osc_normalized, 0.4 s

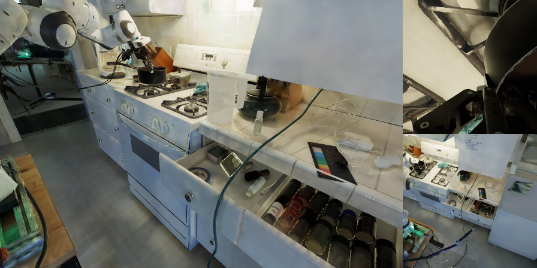R 807 296 306, 39 -16 -91, 53 84 8, 6. Camera 128 -758 565, 64 60 -48, 70 -72 2

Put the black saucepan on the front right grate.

[0.001, -0.002, 0.002, 0.000, 0.000, 0.000, 1.00]
